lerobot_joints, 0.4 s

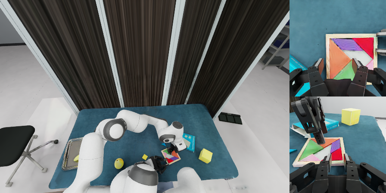R joints -75 -41 142 -152 -26 128 115, 243 -180 25, 30 -89 -35, -95 -32 0, 26. L joints -2 56 -56 -110 47 132 33, 319 -259 36, -18 -7 -98, -36 93 0, 58. Camera -47 -15 1090, 69 -1 -72, -2 -100 -1
{"right_j1.pos": -75.1, "right_j2.pos": -40.5, "right_j3.pos": 141.9, "right_j4.pos": -151.8, "right_j5.pos": -26.1, "right_j6.pos": 127.6, "right_j7.pos": 114.9, "right_grip.pos": 31, "left_j1.pos": -2.3, "left_j2.pos": 55.6, "left_j3.pos": -55.8, "left_j4.pos": -109.6, "left_j5.pos": 47.2, "left_j6.pos": 131.8, "left_j7.pos": 32.5, "left_grip.pos": 69}

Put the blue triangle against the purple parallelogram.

{"right_j1.pos": -77.3, "right_j2.pos": -42.3, "right_j3.pos": 144.3, "right_j4.pos": -150.4, "right_j5.pos": -24.7, "right_j6.pos": 132.0, "right_j7.pos": 114.7, "right_grip.pos": 30, "left_j1.pos": 2.4, "left_j2.pos": 46.7, "left_j3.pos": -57.8, "left_j4.pos": -113.8, "left_j5.pos": 44.3, "left_j6.pos": 130.2, "left_j7.pos": 18.0, "left_grip.pos": 69}
